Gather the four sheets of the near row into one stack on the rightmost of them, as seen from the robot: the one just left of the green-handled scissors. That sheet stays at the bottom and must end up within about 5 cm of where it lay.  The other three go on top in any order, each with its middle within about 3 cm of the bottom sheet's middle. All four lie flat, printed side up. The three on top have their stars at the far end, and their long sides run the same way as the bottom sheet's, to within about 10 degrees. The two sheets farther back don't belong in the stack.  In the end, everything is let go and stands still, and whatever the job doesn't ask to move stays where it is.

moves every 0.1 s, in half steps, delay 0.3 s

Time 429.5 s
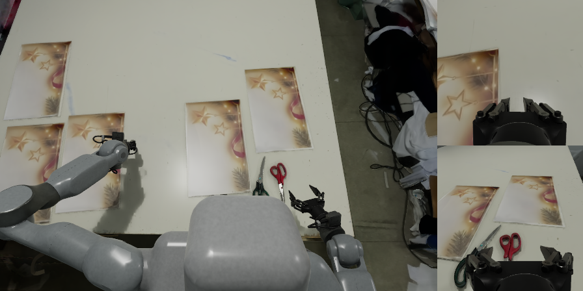C568 R579774312477559578596499529090e596705167 L390799365486585550599513506027e362686265

L489512442495496489500e493504443
L500506468497498492500e498504468
L499500490e500500486
hold
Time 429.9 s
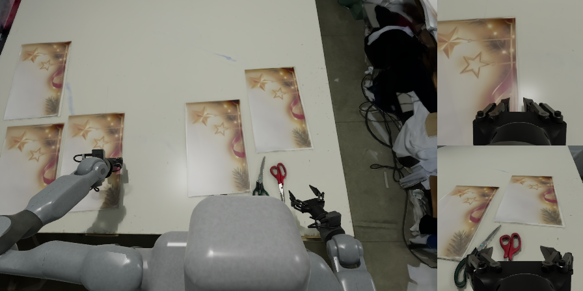C568 R579774312477559578596499529090e596705167 L384803347493589545599502510027e358686249

hold
hold
hold
hold
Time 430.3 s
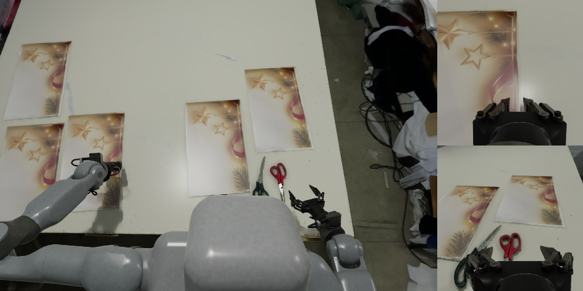C568 R579774312477559578596499529090e596705167 L384803346494590544599501511027e357686246

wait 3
L502504500
L502508500
L502510500
L500512498
L502514498
L500512498
L500510498500500502500
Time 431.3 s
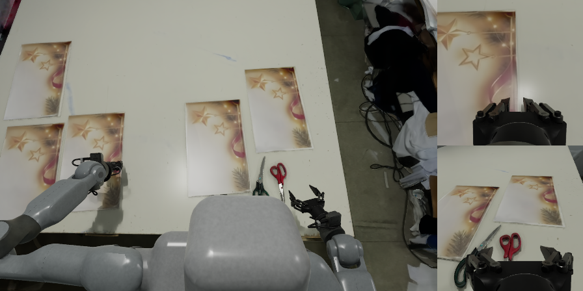C568 R579774312477559578596499529090e596705167 L384804346495589545599501511027e357686247

L500512500
L502512498
L498512498
L496514498
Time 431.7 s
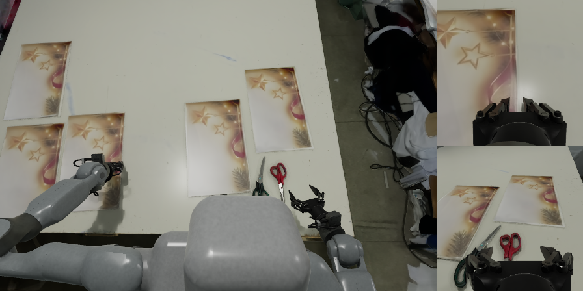C568 R579774312477559578596499529090e596705167 L385805346494589545599501510027e358686249

L498512498
L500512498
L498514500
L498514498
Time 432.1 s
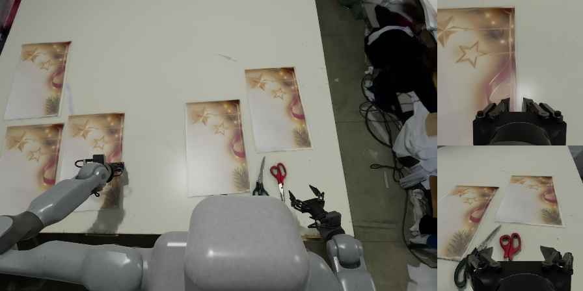C568 R579774312477559578596499529090e596705167 L385807346494589545599501510027e358686250

L498514498
L498514498
L500500500
L500500500500500500500
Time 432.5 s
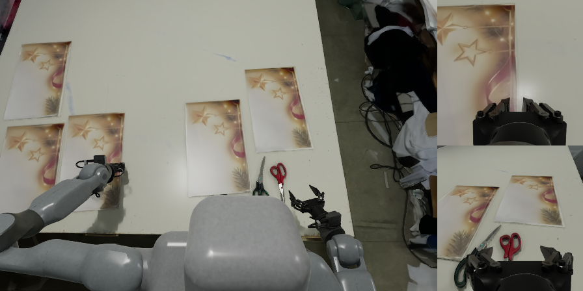C568 R579774312477559578596499529090e596705167 L385809347494589545599501511027e358686252

hold
hold
L500502498500500500472
L500502498500500500472
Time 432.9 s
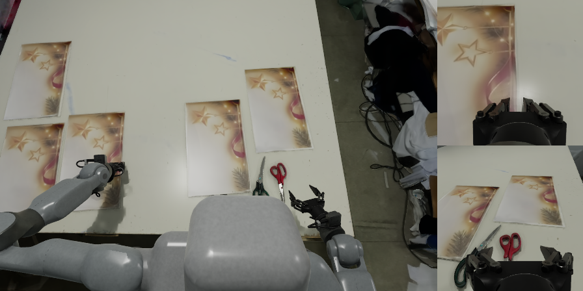C568 R579774312477559578596499529090e596705167 L385809347494589546599501511027e358686252

L500502498500500500483
L500502498500500500492
L500500500500500500492
L500500500500500500492
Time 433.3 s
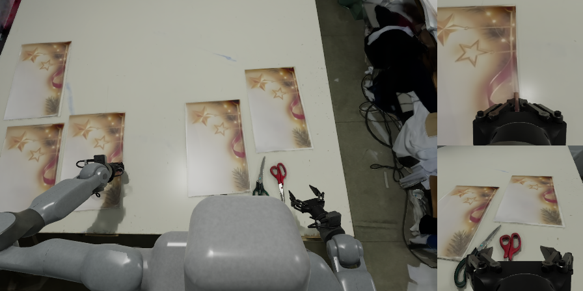C568 R579774312477559578596499529090e596705167 L385809347494589546599501511009e358686252

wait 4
L500486500
L500474500
L511460507
L525454511
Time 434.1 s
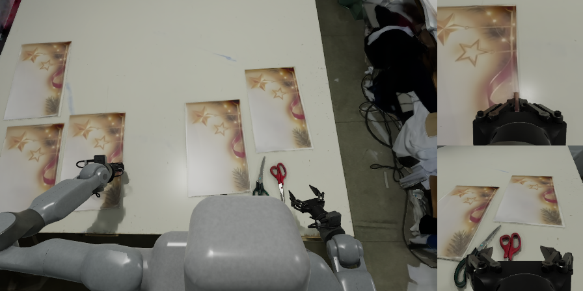C568 R579774312477559578596499529090e596705167 L385809346494589545599501510009e358686251

L551468512
L567486514
L577496513
L575498511
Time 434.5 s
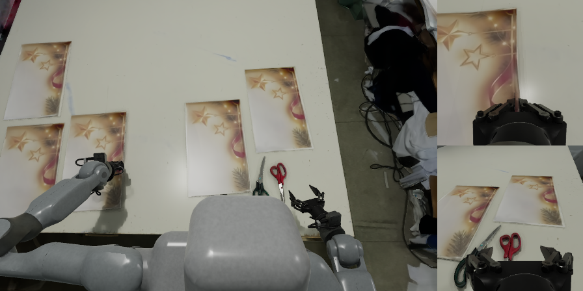C568 R579774312477559578596499529090e596705167 L389802347493589545599502511009e358686250

L575498511
L575498511
L575498511500502498492
L573498511
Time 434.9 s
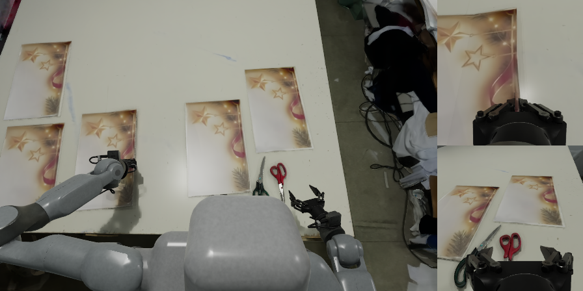C568 R579774312477559578596499529090e596705167 L404802350494589546599501511009e359685259

L573498511
L575500511
L575500509
L573498509
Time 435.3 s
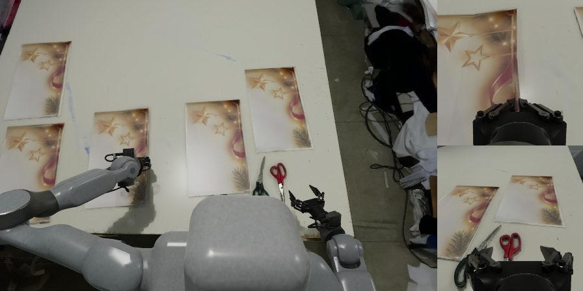C568 R579774312477559578596499529090e596705167 L418801352494589546599501511009e363685271

L573498511
L573498511500500498492
L573500511
L573500511
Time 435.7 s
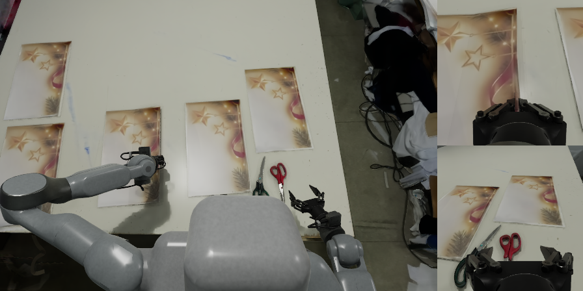C568 R579774312477559578596499529090e596705167 L433801354495589546599501511009e369686283

L573498513
L569498514
L569498514
L571500513
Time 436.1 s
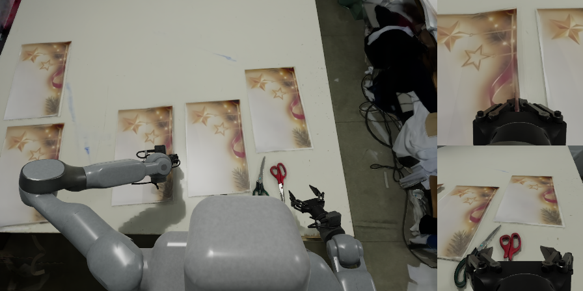C568 R579774312477559578596499529090e596705167 L448801355495589546599500511009e377688295

L571500513
L569500512500500498492
L569498514
L569498514
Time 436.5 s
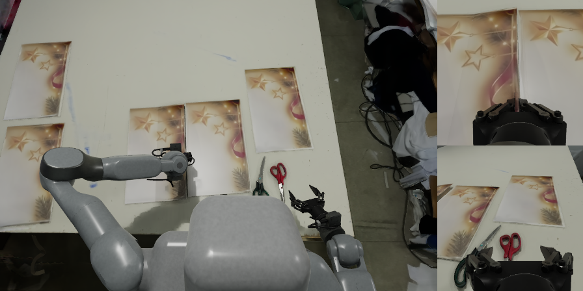C568 R579774312477559578596499529090e596705167 L463802357495589546599500510009e387691305

L573498515
L571500515
L571500515
L569500514
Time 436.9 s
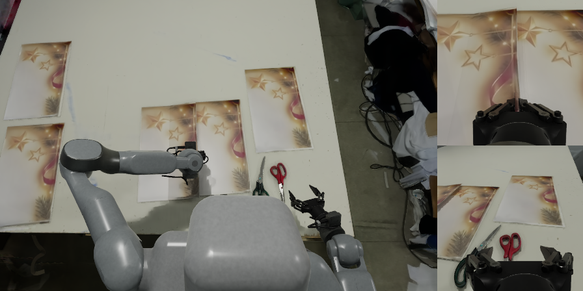C568 R579774312477559578596499529090e596705167 L477801359496589546599499510009e398694313

L569498514
L569498514
L571498515500498498492
L571500513
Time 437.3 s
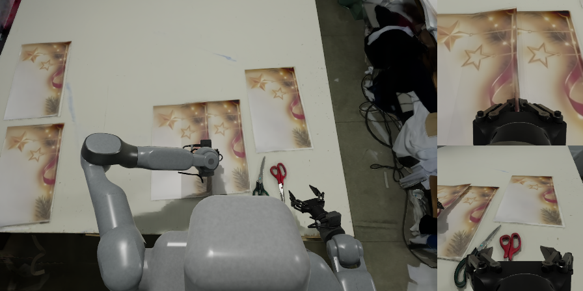C568 R579774312477559578596499529090e596705167 L492801361496589546599499510009e410697319

L569500512
L569500512
L569504514
L569508514
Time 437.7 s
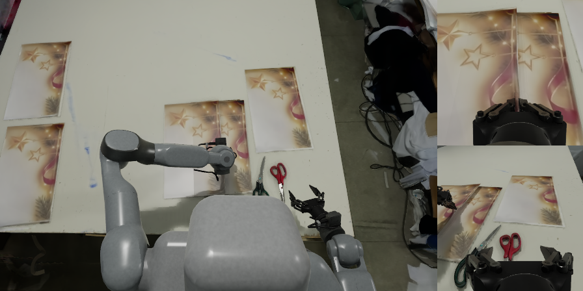C568 R579774312477559578596499529090e596705167 L506802363497589546599498510009e422700323

L563512512
L559514513
L547516510
L539514509e531532494
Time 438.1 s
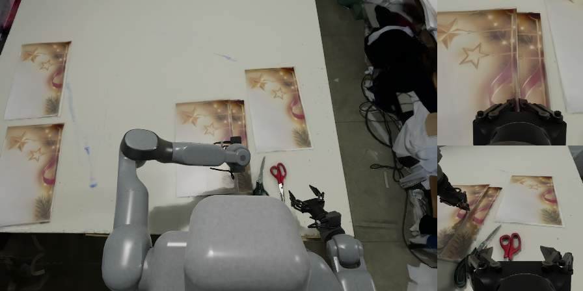C568 R579774312477559578596499529090e596705167 L521803365497589546599498510009e435704324

L527510507e517530492
L520508502500498498492
L510502503500498498520
L504500502500500498520
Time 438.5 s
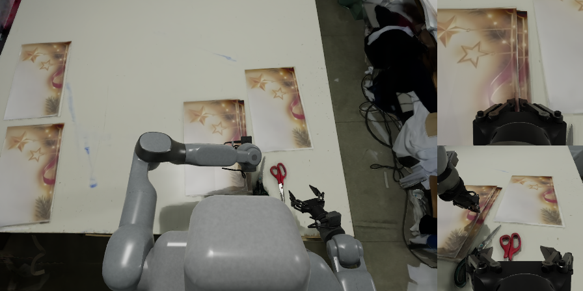C568 R579774312477559578596499529090e596705167 L528806367497589546599498510009e443708324

L502498502500500500516
hold
hold
hold
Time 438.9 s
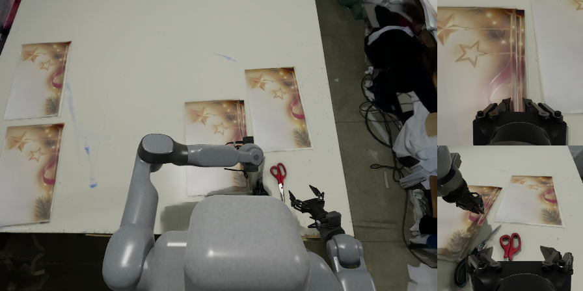C568 R579774312477559578596499529090e596705167 L530806367498589546599497511027e444710323

hold
L502486500
L502472500
L502458500
L500454500
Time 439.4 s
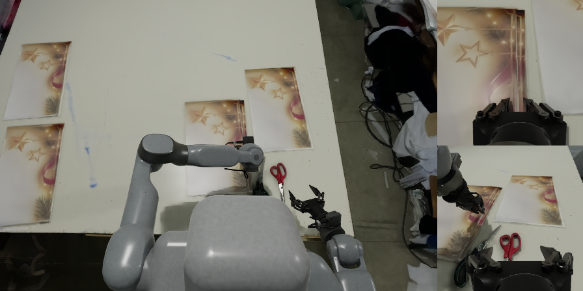C568 R579774312477559578596499529090e596705167 L530806367497589546599498511027e444709324

L500472500
L502490500
hold
hold
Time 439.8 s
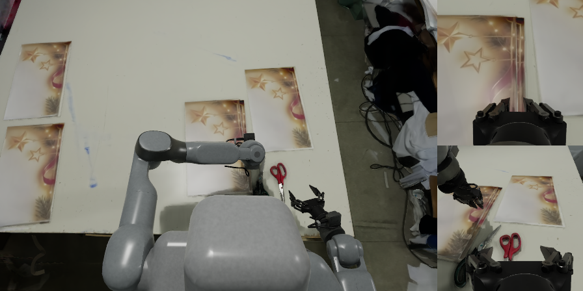C568 R579774312477559578596499529090e596705167 L530798367497589546599497511028e443706324

hold
L493502507e492500499
L479502528504498498500e480500500
L459502559509498495500e462498499
L431504590513498495500e444494497
L402502613517496496500e430492494
